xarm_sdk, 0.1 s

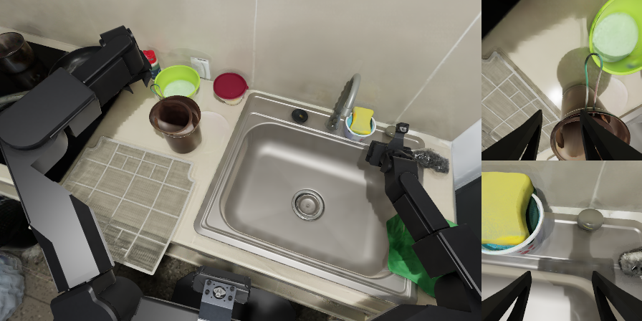R 731 -370 67, 76 0 -65, 0 -100 0, 65. L 674 386 217, 8 7 -99, 72 -69 1, 41. Base. Camera 177 -37 860, 45 11 -88, 23 -97 0
right.set_servo_cartesian([731.3, -369.9, 67.2, 179.8, -49.7, 0.0])
right.set_gripper_position(554)
left.set_servo_cartesian([673.9, 386.1, 216.8, 179.4, -6.3, 46.5])
left.set_gripper_position(346)
base.move(0.0, 0.0, 0.0)

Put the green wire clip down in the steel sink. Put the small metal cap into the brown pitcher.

right.set_servo_cartesian([731.3, -369.7, 67.2, 179.7, -49.7, 0.1])
right.set_gripper_position(558)
left.set_gripper_position(359)
base.move(8.0, -6.8, -0.1)
